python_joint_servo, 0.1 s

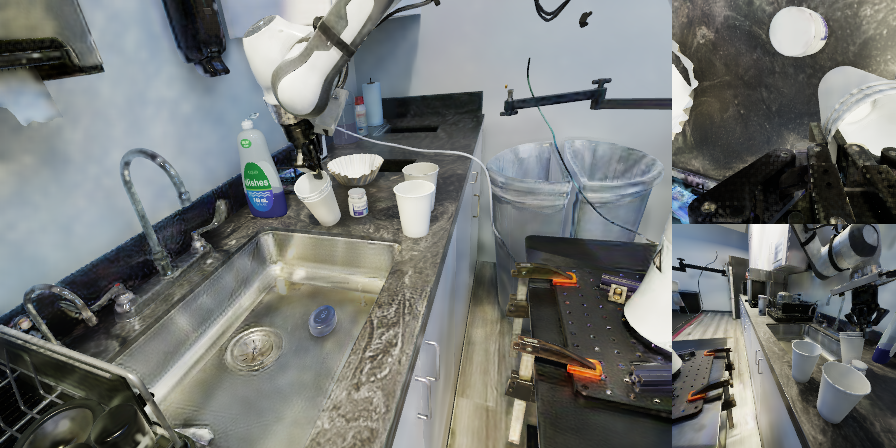R joints 1 29 -13 -99 -20 129 -2, 658 -196 282, -1 -37 -93, -4 93 -37, 9. Camera 275 538 569, 39 -80 -46, -92 -37 -14
arm.servo_j([0.013, 0.504, -0.228, -1.723, -0.351, 2.257, -0.026])
arm.gripper.move(0.009)

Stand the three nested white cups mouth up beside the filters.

arm.servo_j([-0.126, 0.523, -0.154, -1.683, -0.165, 2.262, -0.216])
arm.gripper.move(0.008)
